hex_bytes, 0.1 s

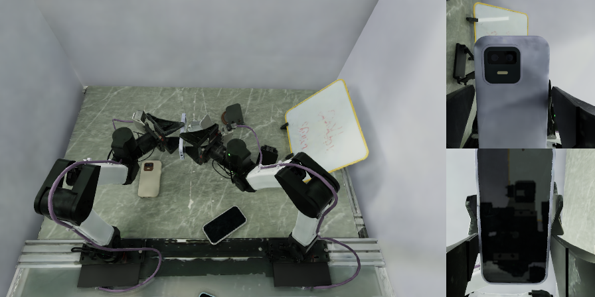R -92 755 484, -79 0 61, 0 100 0, 76. L -112 755 524, 75 0 67, 0 -100 0, 86. Camera 954, 3 85 52, 100 -4 0

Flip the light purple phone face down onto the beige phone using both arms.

8008008008008008004FB805801805800800800002
